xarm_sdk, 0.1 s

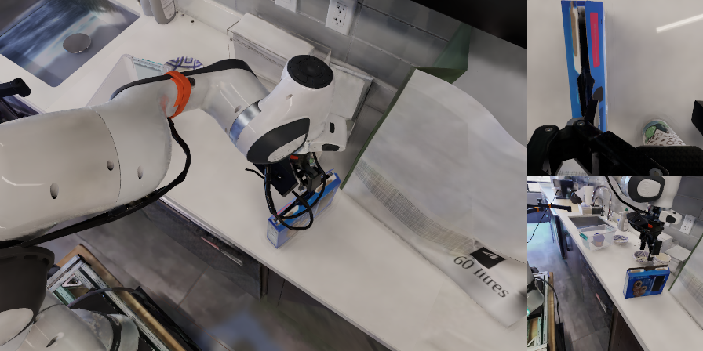R 536 -100 195, 0 3 -100, 18 98 3, 88. Camera 201 -308 949, 35 29 -89, 66 -75 1
arm.set_servo_cartesian([535.9, -99.8, 195.1, 178.2, -0.1, 169.7])
arm.set_gripper_position(844)

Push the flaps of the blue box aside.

arm.set_servo_cartesian([524.1, -109.5, 194.3, 179.9, -0.2, 171.3])
arm.set_gripper_position(850)
